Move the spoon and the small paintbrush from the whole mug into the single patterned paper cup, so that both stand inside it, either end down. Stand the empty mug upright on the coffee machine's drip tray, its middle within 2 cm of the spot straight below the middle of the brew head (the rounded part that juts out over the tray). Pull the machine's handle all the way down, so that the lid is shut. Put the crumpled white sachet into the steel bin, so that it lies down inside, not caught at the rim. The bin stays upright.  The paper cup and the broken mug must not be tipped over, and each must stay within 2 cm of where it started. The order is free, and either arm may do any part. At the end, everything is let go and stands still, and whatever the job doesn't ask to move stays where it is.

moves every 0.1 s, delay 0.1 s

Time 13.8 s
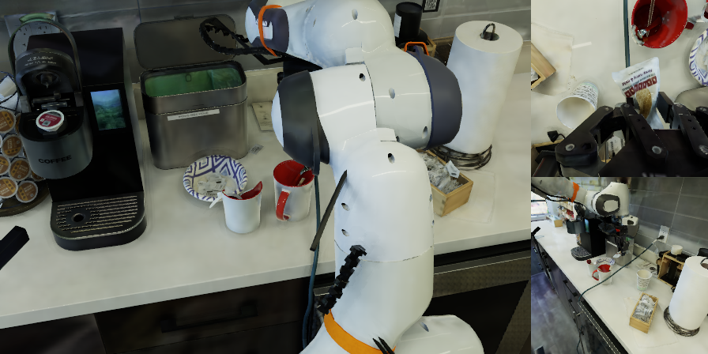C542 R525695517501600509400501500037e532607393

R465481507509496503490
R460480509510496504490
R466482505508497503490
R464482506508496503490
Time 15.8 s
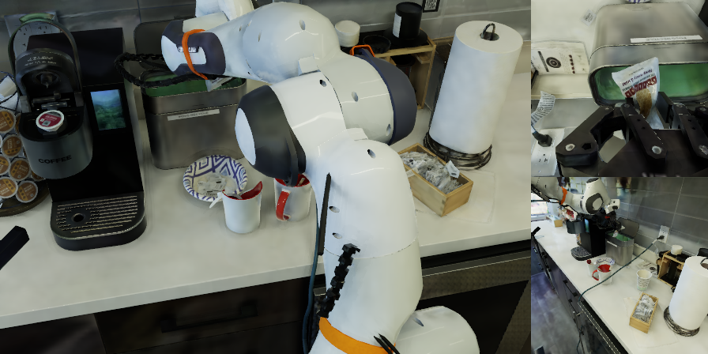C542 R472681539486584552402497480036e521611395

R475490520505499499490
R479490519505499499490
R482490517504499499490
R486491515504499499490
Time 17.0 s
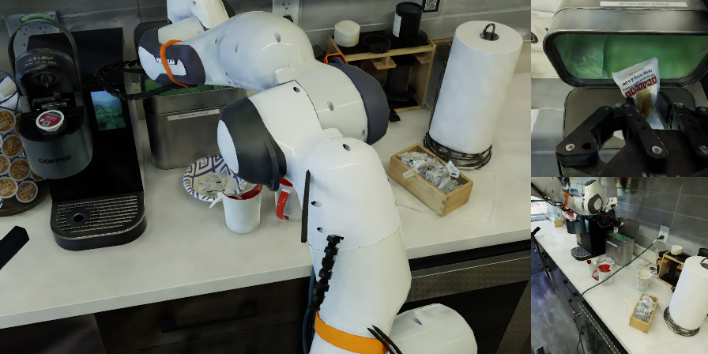C542 R459679546485579559403499476036e515617400

R499493506
R499493505
R499493505
R499494504
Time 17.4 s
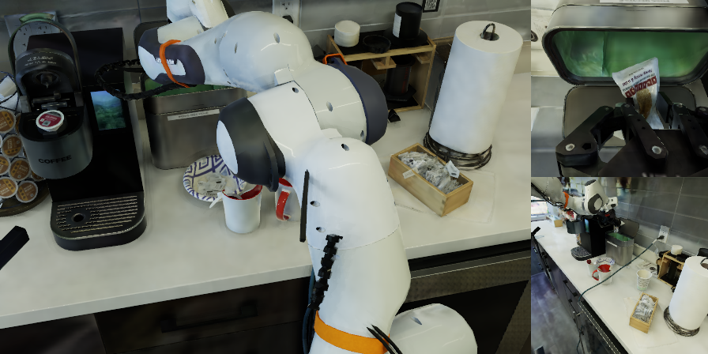C542 R458679546485579560403499476036e515618400

R500497502
hold
hold
hold
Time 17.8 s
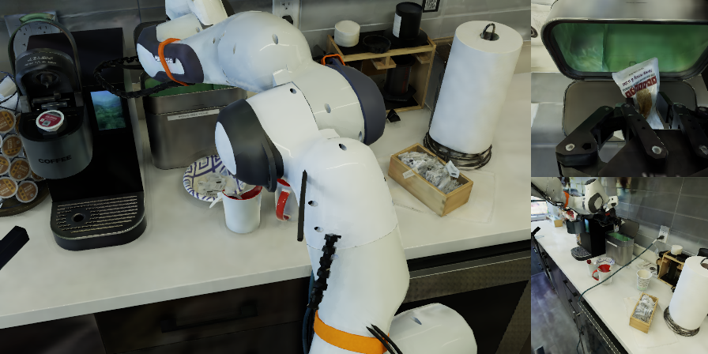C542 R458677548485578560403500477036e514618401

hold
hold
hold
hold
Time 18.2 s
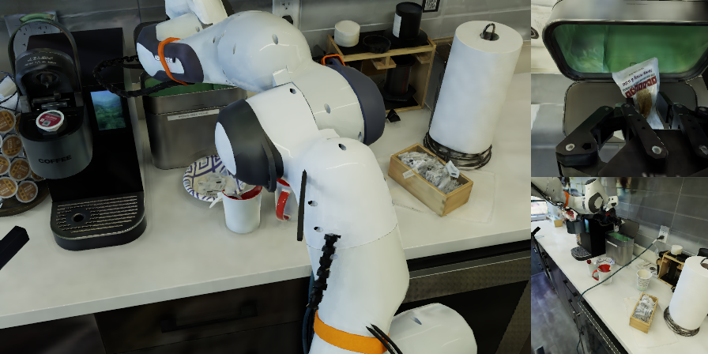C542 R458678548486579560403500477036e514619401

R500509499
R500518498
R500527498
R500532498
R500534499
R500533499
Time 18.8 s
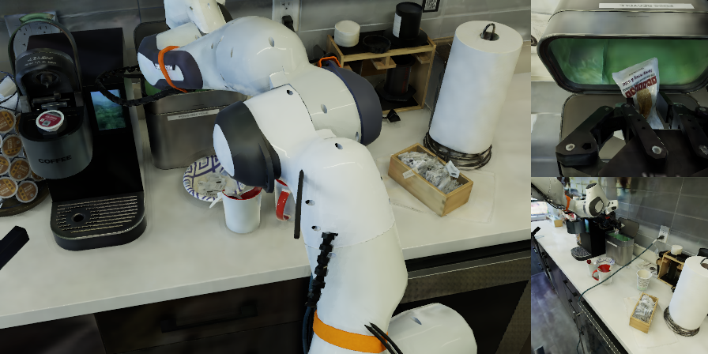C542 R458685547487580559403501477036e514620402

R500531499499500501490
R500526498498500500490
R500520499
R500512499499499501490
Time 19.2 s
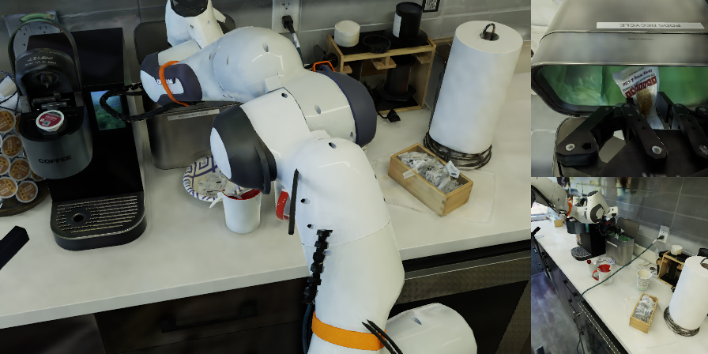C542 R458694547487581557403501477036e513622404

R500510500
R499509500499499501490
R499509500
R499510500
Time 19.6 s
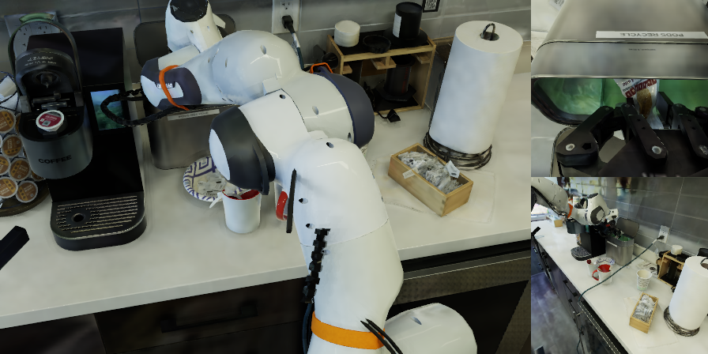C542 R458698547488582556403502477036e512624405

R499510501499499502490
R499510501499499502490
R499508501
R498505501
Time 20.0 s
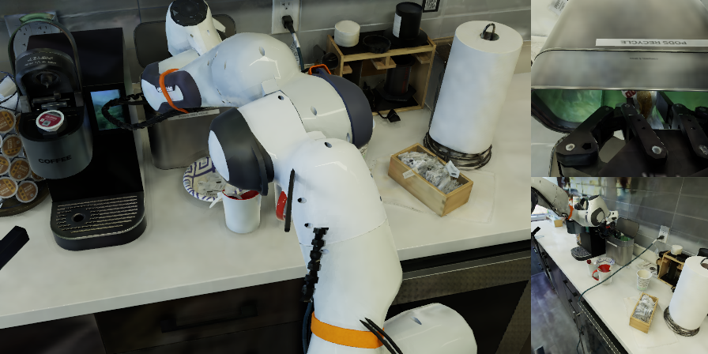C542 R459701547489583555403502477036e512624405

R498502502
R498500502
R498499502
R497500502
